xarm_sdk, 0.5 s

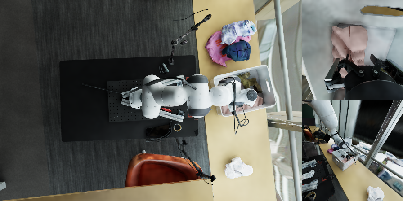R 587 8 72, -1 0 -100, -29 96 0, 84. Camera -11 -52 2008, 1 2 -100, 100 1 1
arm.set_servo_cartesian([586.6, 8.5, 72.1, 179.9, -0.6, -162.8])
arm.set_gripper_position(811)

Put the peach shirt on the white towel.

arm.set_servo_cartesian([596.5, 9.3, 36.4, 180.0, 0.1, -162.4])
arm.set_gripper_position(426)
